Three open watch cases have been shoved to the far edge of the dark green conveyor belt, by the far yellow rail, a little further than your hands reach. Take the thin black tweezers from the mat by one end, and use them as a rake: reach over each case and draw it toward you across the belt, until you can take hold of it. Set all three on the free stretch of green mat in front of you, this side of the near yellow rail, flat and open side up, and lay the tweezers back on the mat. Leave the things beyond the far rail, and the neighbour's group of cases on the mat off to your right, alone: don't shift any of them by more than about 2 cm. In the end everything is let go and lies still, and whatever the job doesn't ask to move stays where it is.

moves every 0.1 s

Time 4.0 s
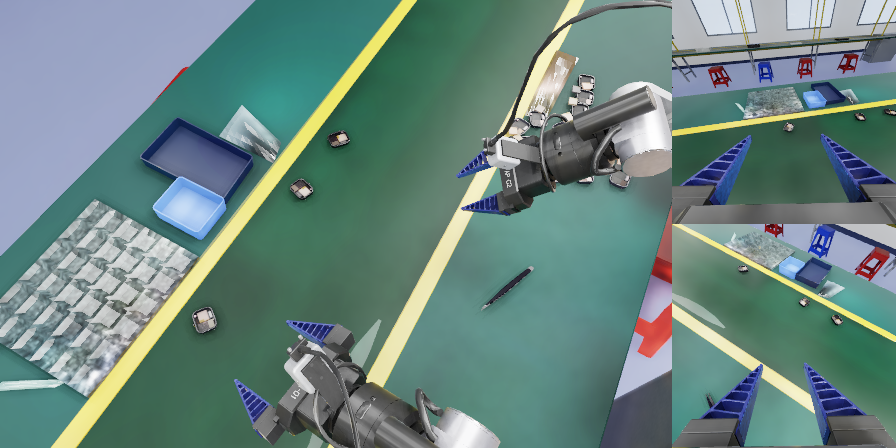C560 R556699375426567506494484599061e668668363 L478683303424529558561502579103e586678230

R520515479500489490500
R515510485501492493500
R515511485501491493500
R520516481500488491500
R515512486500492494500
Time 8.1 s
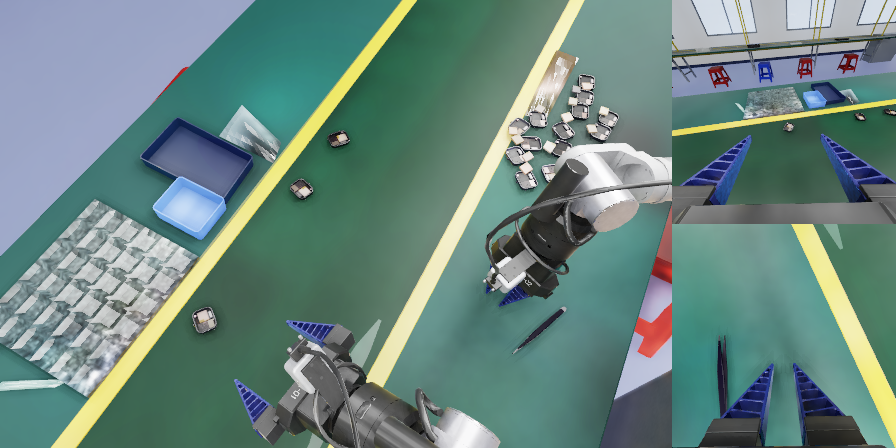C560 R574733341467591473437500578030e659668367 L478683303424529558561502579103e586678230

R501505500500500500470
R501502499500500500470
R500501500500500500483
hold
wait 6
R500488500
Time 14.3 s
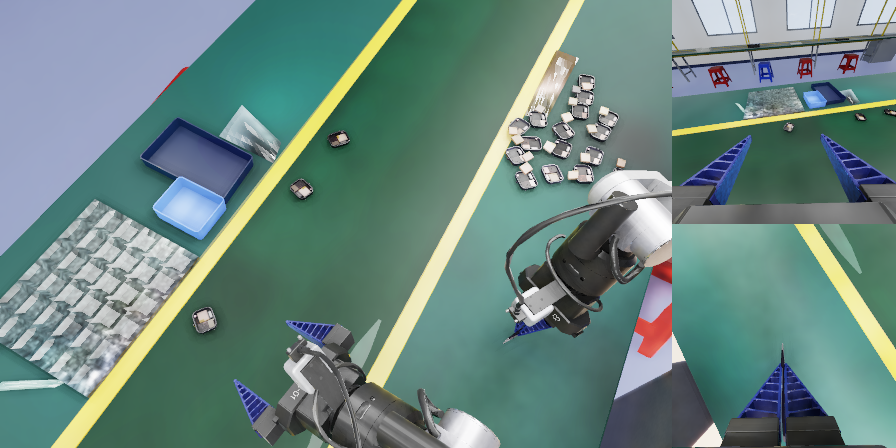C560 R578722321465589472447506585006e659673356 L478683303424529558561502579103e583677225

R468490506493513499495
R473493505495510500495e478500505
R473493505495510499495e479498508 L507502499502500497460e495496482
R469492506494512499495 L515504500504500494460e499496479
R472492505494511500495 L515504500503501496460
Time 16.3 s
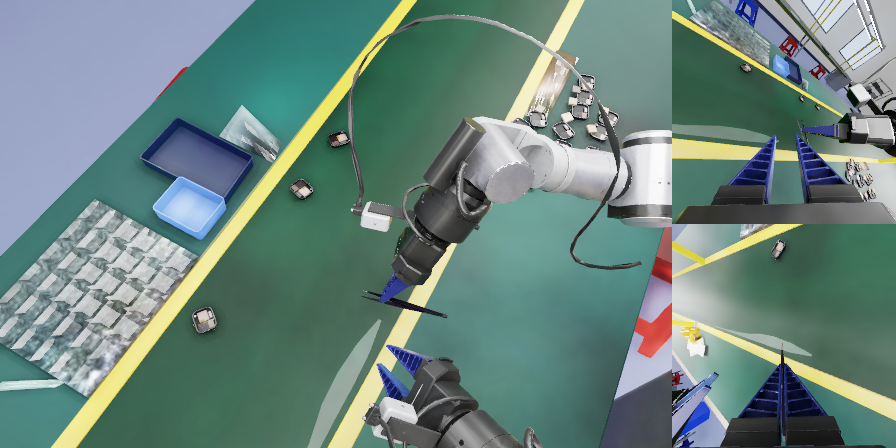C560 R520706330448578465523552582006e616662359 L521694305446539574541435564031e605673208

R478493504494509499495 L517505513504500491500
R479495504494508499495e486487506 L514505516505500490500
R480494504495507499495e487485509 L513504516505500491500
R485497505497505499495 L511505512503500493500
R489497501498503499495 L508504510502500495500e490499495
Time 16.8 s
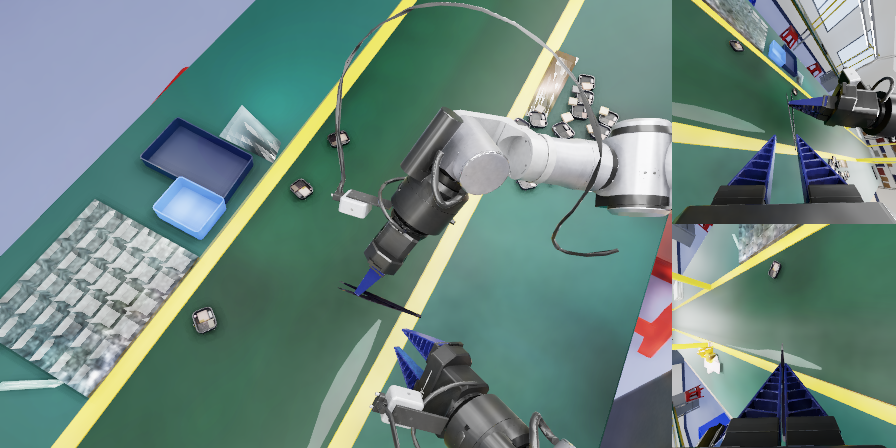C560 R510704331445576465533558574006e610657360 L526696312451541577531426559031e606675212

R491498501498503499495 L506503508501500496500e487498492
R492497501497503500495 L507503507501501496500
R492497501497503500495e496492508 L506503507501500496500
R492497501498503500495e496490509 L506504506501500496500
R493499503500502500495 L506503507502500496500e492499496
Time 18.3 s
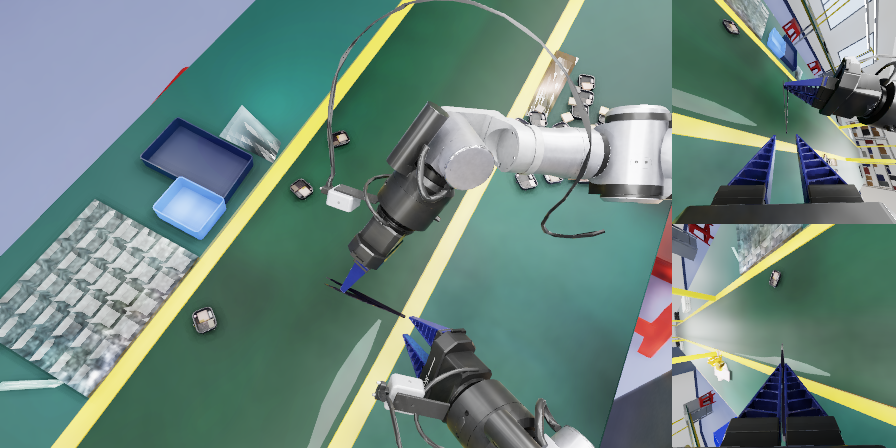C560 R505702332444575465539562568006e607653362 L529697316454542578525422557031e601675210

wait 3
L497502505
L495504509
L495504510
L498502506
L498502505e490499498
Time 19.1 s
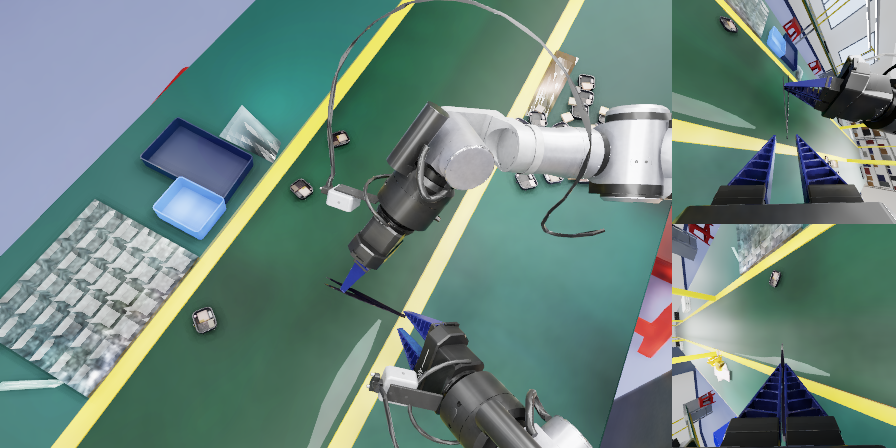C560 R505702332444575465539562568006e607653362 L528699320454543578524422557031e599676213

L497502506e488499497
L497503506
L497503507
L497503507
L498501505
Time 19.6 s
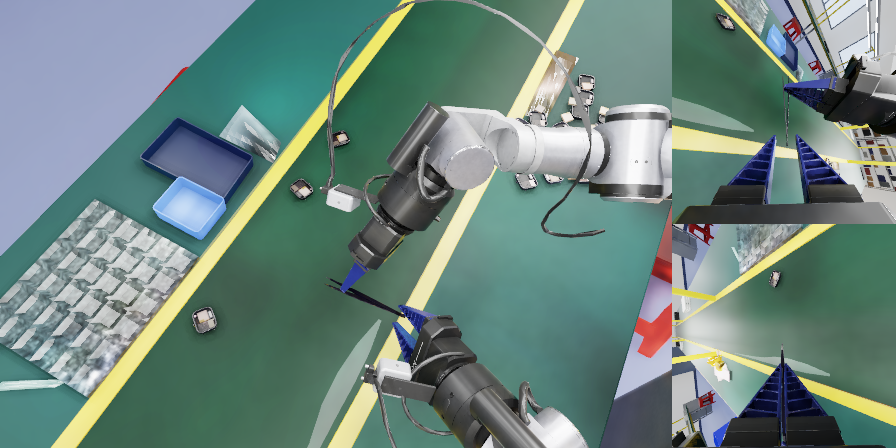C560 R505702332444575465539562568006e607653362 L526700322454543578525422557031e595676214

L499500502501500500469e495499497
L500499501501500500469e495498496
L500500500500500500483
hold
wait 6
R500500500500500500530
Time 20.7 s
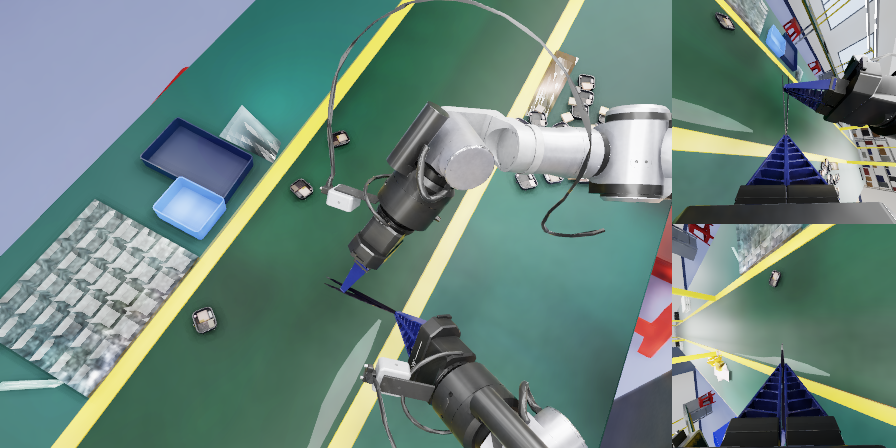C560 R505703332444575465539562568009e607653362 L526700323454542578524421557002e594676213

R500500500500500500530
R500500500500500500521
hold
hold
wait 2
R507491504
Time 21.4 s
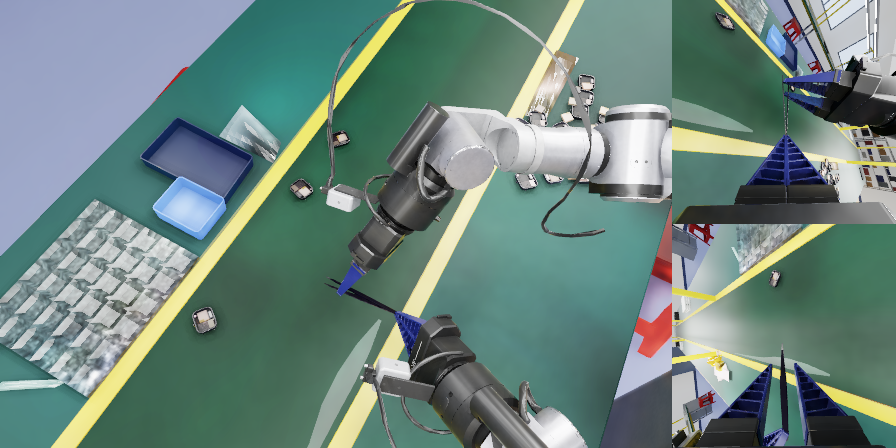C560 R506702332444575465539562568034e608653363 L526700323454542578524421557002e594676213

R514481509
R521484518504501501500
R525490522507502502500
R526494522508502502500
R524501523510502503500 L493499500500498499499e492499500
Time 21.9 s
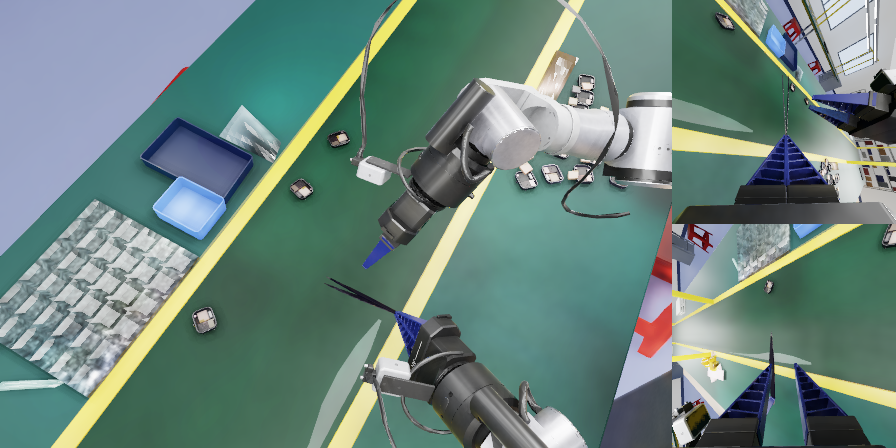C560 R516695342440576474539556573034e617655371 L525700323454542578523421557002e593676214

R523509525512502504500 L486499501501496497499e489500503
R523513523512502503500 L485501502501496497499
R523512523512503503500 L478501501502494495499
R524512524512503503500 L471500502503492493499
R524512523512502502500 L469499502503491493499
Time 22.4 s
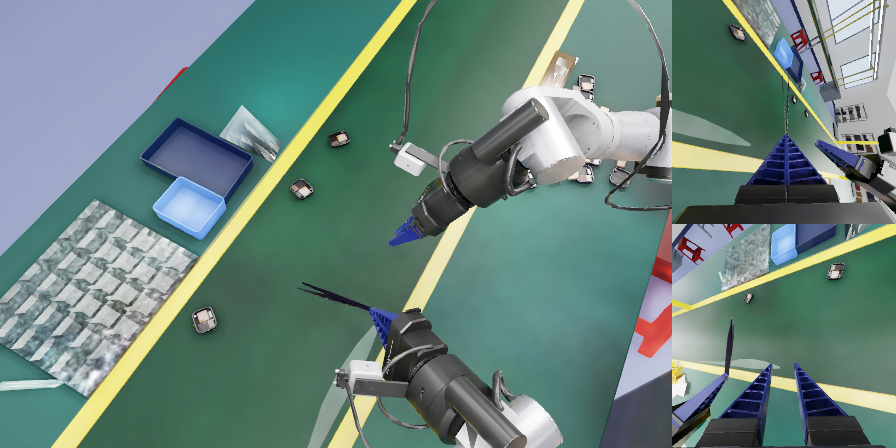C560 R527700355435575494540541582034e632659375 L514699324449543575511417555002e588677218

R523512523512502502500 L469499502503491493499
R523512524512503502500 L467499502503491493499e479499514
R524513523512503502500 L468499502502491493499e477498512
R524512523512503502500 L467500502502491494499
R525513524513503501500 L466500503503490493499
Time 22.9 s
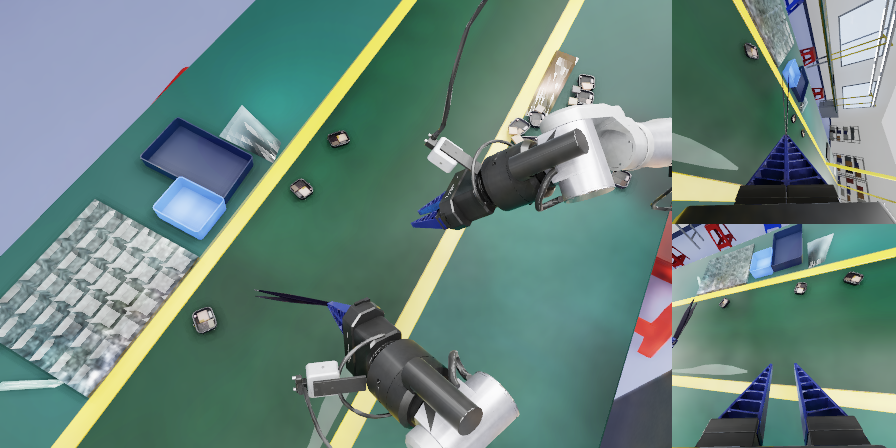C560 R538705368431571515543524587034e646662376 L498698325443546568491414550002e579677227

R523512522512503500500 L468501502503491493499
R523512522511503500500 L468499502504491493499e477494511
R524512525513503501500 L466501502504490493499e475492511
R524513522512503500500e526506490 L469501502502491495499
R519511515508502500500e520506490 L469501503503491494499
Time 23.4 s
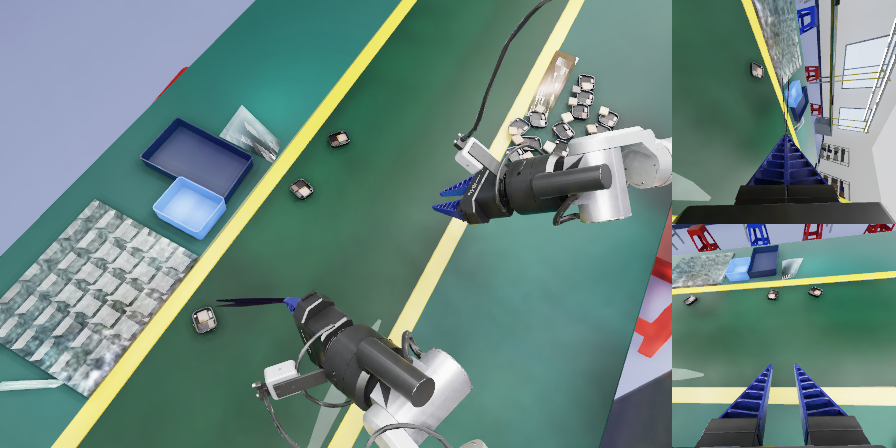C560 R548710380431565533547505588034e657663374 L481697326437548561473413541002e570674235

R515508514507502500500 L465501503505490493499e479490516
R513506514507502500500 L468501502504491494499e478489511
R508505506503501500500 L469502501503491495499
R504504501 L467502503504490494499
R502502501 L469502502504491495499
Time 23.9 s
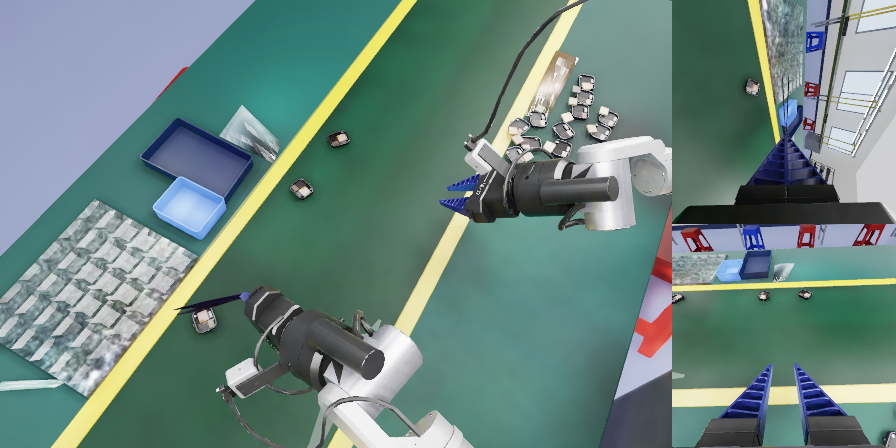C560 R552711384431561539549500587034e662664372 L464697328432550554458413528002e560668244

R502502501 L472502502504492495499e481486512
R502502501 L476503501503492495499e481485509
R501501501 L479502501502494497499
L485503502502495497499
L488503500501496497499
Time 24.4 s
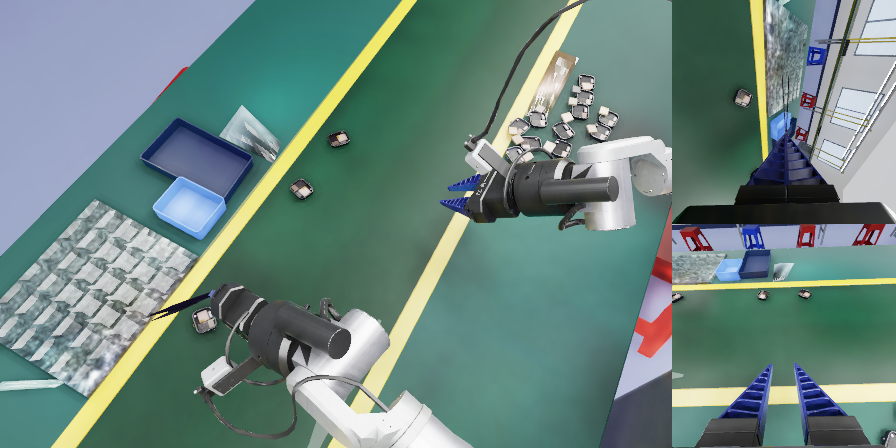C560 R552712384431562539549500587034e662664372 L453697328429551548450415517002e553662250

L491502501501497498499
L491502500501497498499
L493503500501498498499e490491499
L493502500501498498499e490491498
L493503500500498499499
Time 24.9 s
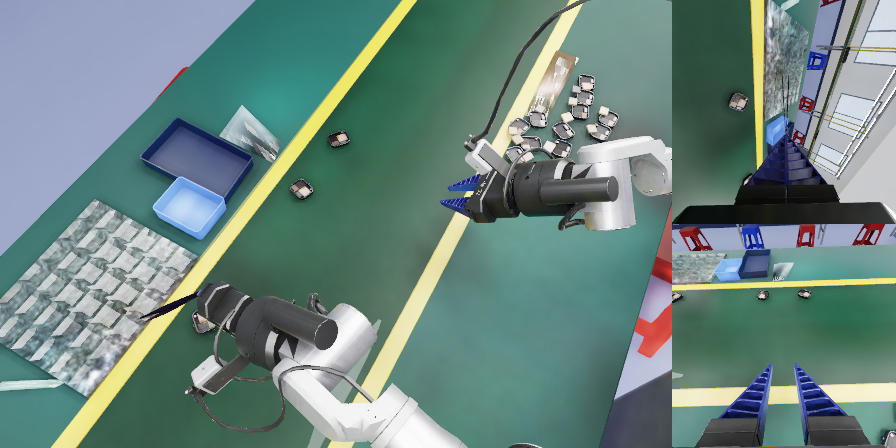C560 R552712384432562539549500587034e662664372 L449697329428552546447416513002e550659252

L494502501501498499499
L496503500
L498502499513490491499
L500502500525481483499
L501503499532476478499
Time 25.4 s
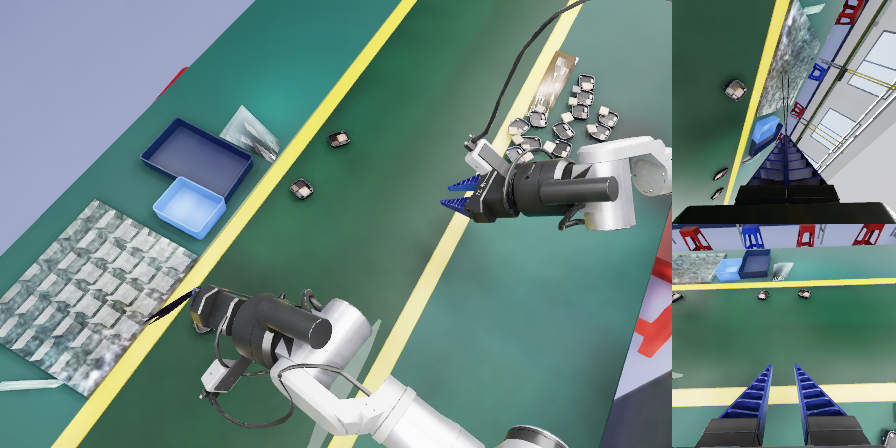C560 R552712384432562539549500587034e662664372 L447697329428552545435427481002e551658256

L501503498535474477499e510505510
L501503498536473476499e510504509
L501502500536474477499
L500501500534475479499
Re500500500 L500500500518487489499e504500505
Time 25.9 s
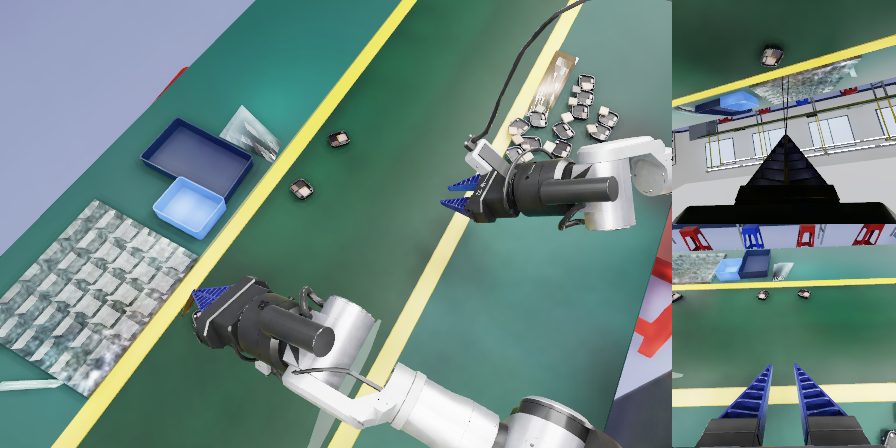C560 R552712384432562539549500587034e662664372 L448698329428552545440485421002e557660263

L500500500517488489499
L500501499512491492499
L502502501504497497499
hold
hold
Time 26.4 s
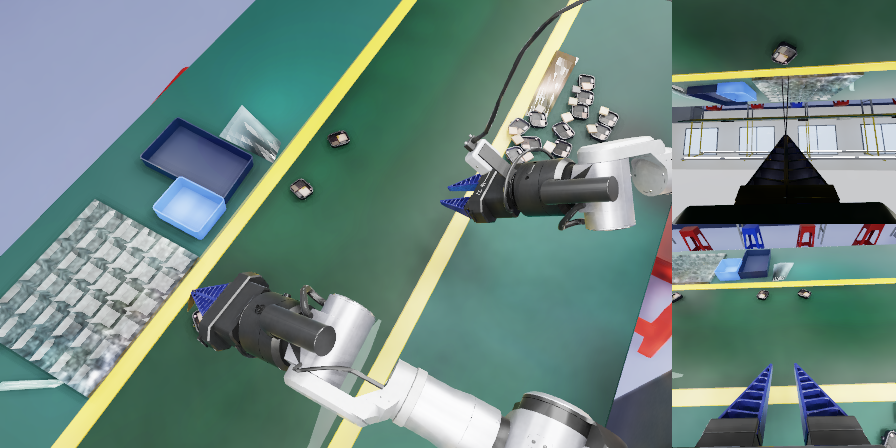C560 R552712384432562539549500587034e662664372 L448698329428552545447500415002e557659264

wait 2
L497507505499500499499
L493512511499500498499
L494515509
L497517504
L500515501e490493495
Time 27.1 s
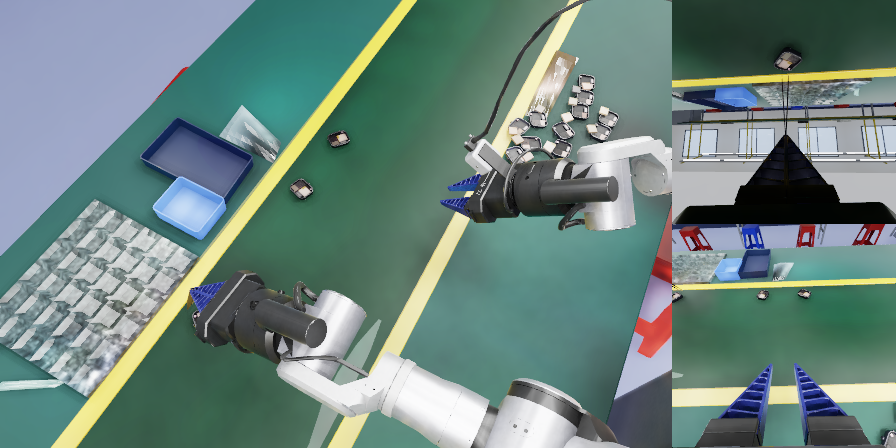C560 R552712384432562539549500587034e662664372 L445703332429554545447501415002e553655266

L501510501e492495494
L506506496
L513505491498501499499
L519500486498501497499
L523497483497500496499
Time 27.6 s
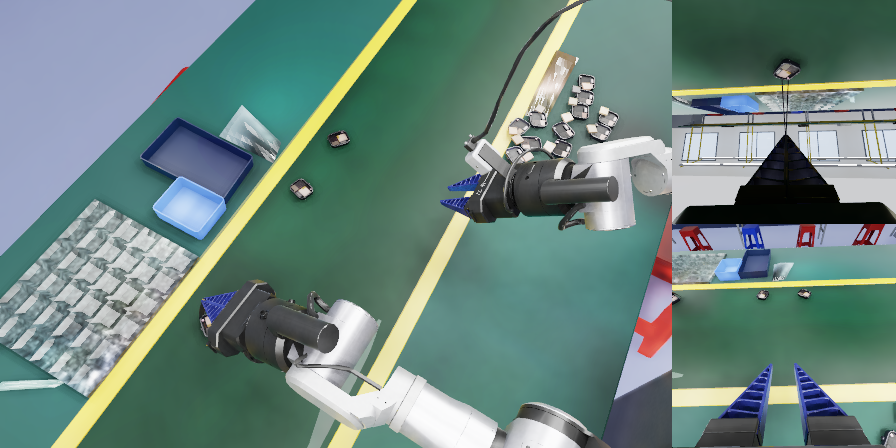C560 R552712384432562539549500587034e662664372 L451706328431558544447500415002e557661260

L525497482497500497499
L527498484498500497499e514520473
L528499484e513518470
L528500486
L518501493
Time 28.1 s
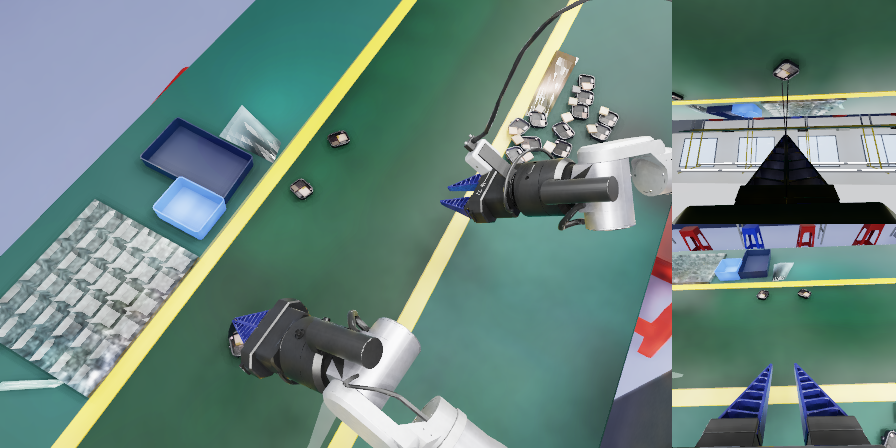C560 R552712384432562539549500587034e662664372 L464705320433561542447500415002e566670250

L515500494499501499499
L517500493e502505480
L517501493e500504476
L513502495
L511502497
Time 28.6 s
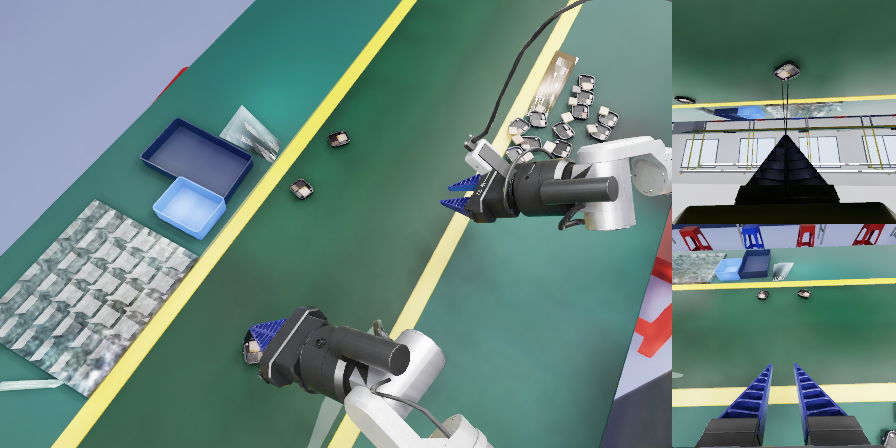C560 R552712384432562539549500587034e662664372 L471705316433562542447500415002e568673242

L509501496499500499499
L509501497e493498484
L508500498e491497481
L508502497
L509502497
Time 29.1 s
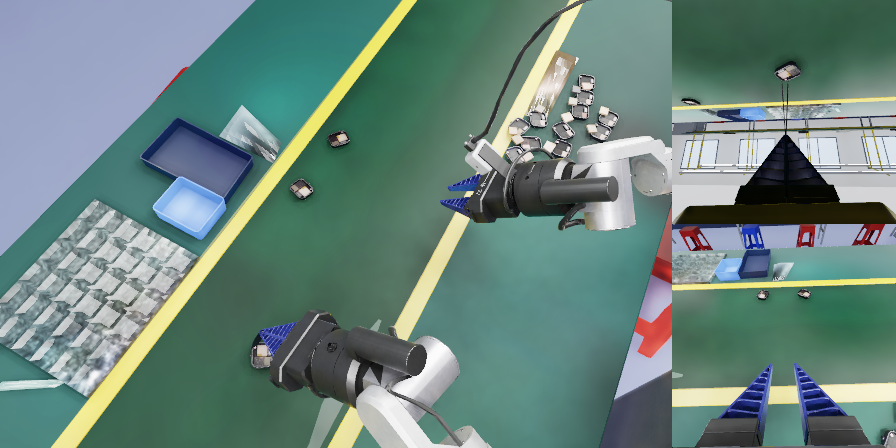C560 R552712384432562539549500587034e662664372 L475705315434562542447500415002e567673237

L506502497
L503502499e494497492
L501502500e493497493
hold
hold
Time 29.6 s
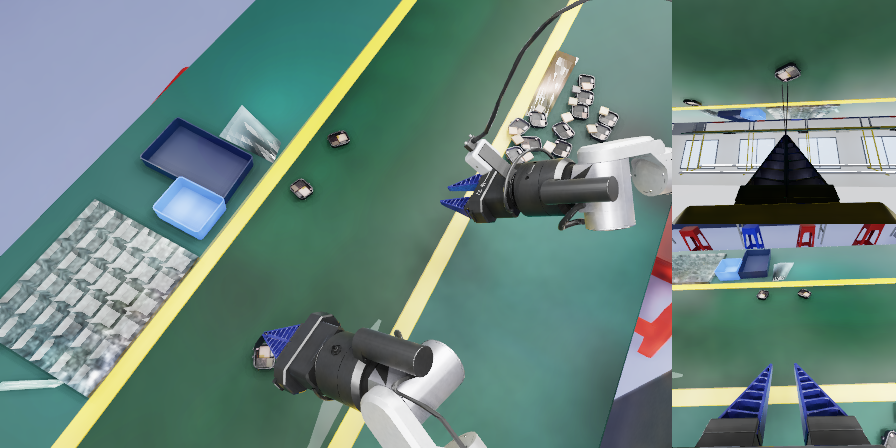C560 R552712384432562539549500587034e662664372 L476705314434563541447500415002e566672235

hold
hold
hold
L497493501
L494486504
L493478505
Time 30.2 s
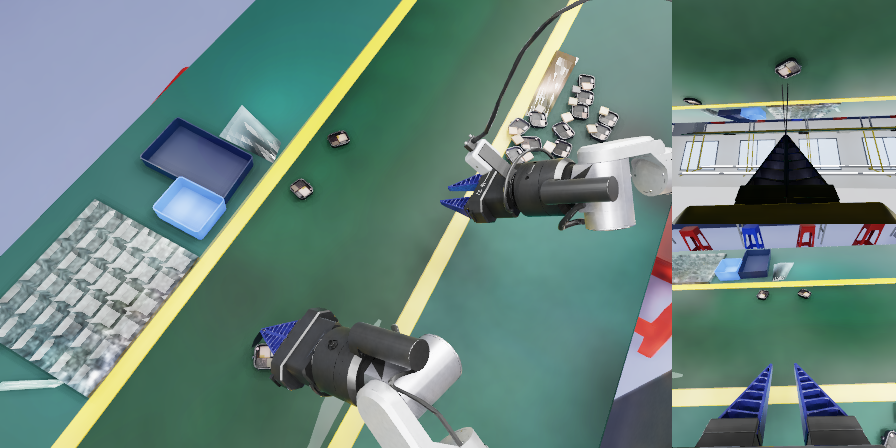C560 R552712384432562539549500587034e662664372 L475702315435563541447500415002e564671235

L494476504
L496484502488512508499e480488489
L498493500476524516499e475484479
L499499499468531521499
L501499502465534523499
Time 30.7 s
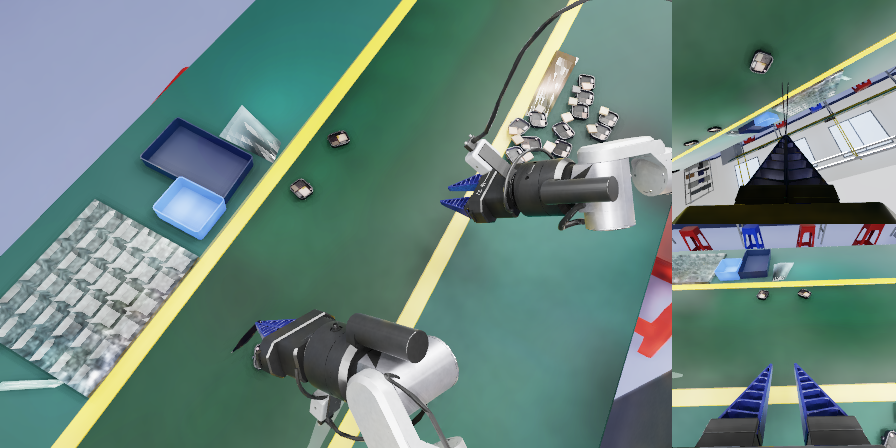C560 R552712384432562539549500587034e662664372 L473697316434563541426458447002e554664229

L500498501464535523499
L500500501464535523499
L499499501464535524499e481477493
L501500501464535523499e484479496
L500499501465534522499
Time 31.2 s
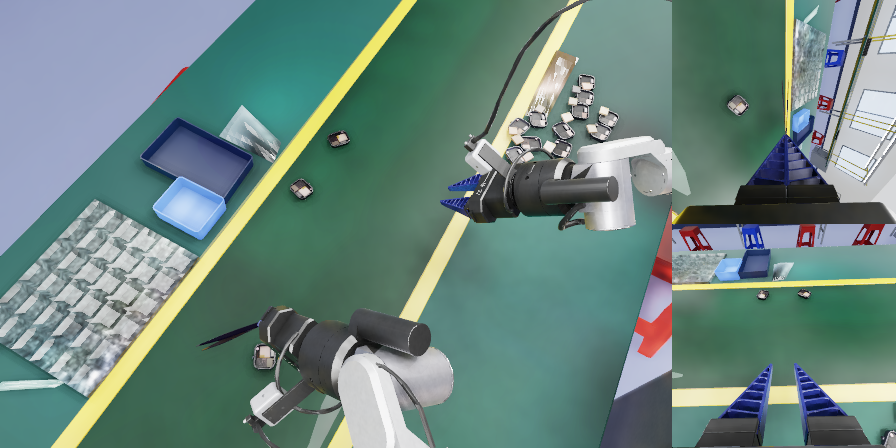C560 R552712384432562539549500587034e662664372 L473697316435563541449423537002e542650223

L499499500464534523499
L500499501467532521499
L500499501471529519499
L508502506481518513499e497495506
L518507512490509507499e503508509
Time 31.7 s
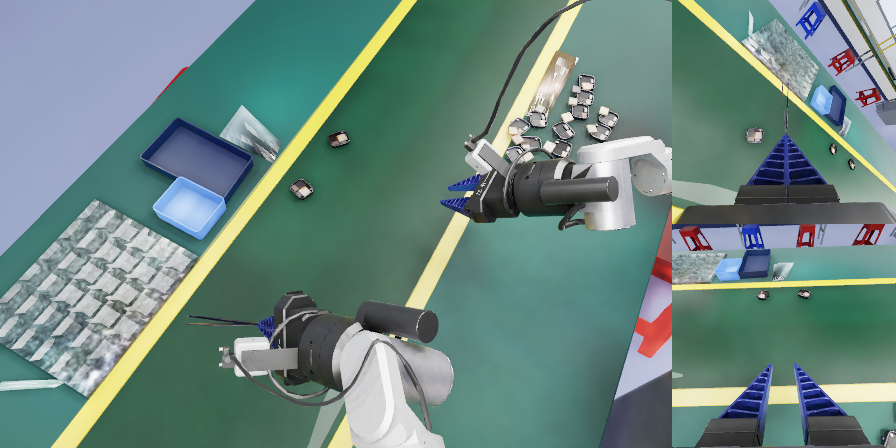C560 R552712384432562539549500587034e662664372 L475697317434563540500446584002e536641225

L528510519493508505499
L529510518492508506499
L528509519493508505499
L528510519492508506499
L528512519491508507499
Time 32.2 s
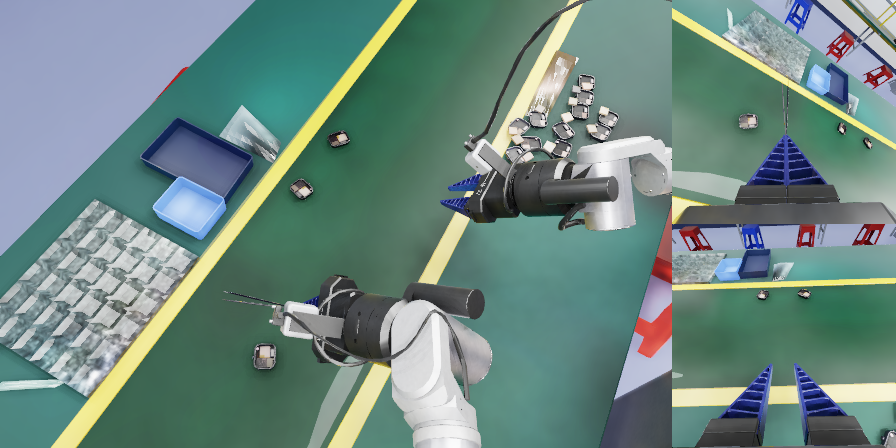C560 R552712384432562539549500587034e662664372 L488703326432562540517460590002e538646233

L529512519492509506499
L525514517492508506499
L525517516491508506499e512515520
L525517516491507506499e513515519
L524519514491506506499
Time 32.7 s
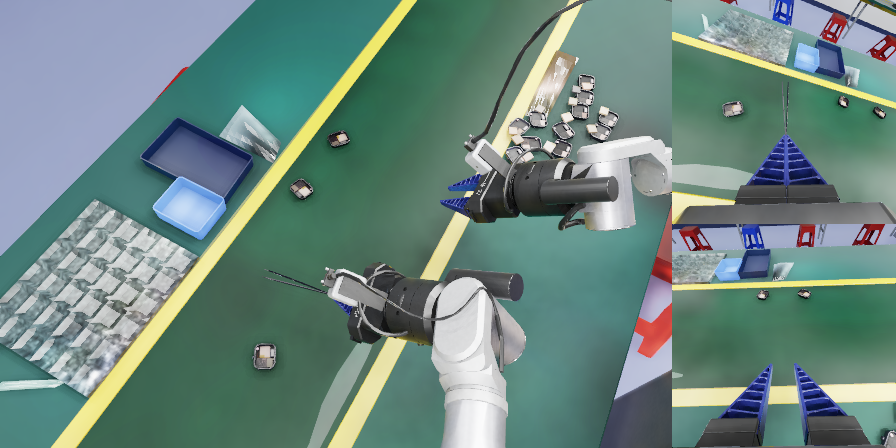C560 R552712384432562539549500587034e662664372 L502711335431560540533477592002e542652243

L524520515491508506499
L523519515492508506499
L521521513492507506499
L521523514491507506499
L519521512492506506499
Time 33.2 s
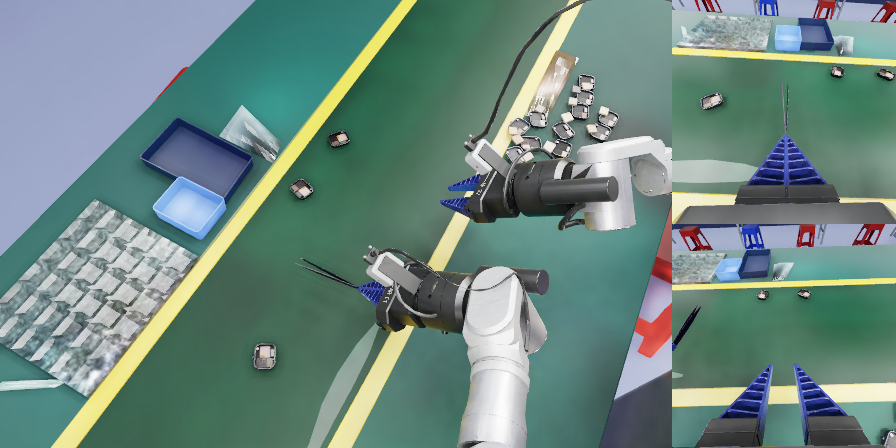C560 R552712384432562539549500587034e662664372 L513721343430559540546495588002e549656254

L510511507495503503499
L504513502498501501499
L501515502499501501499
L504518500
L502514500
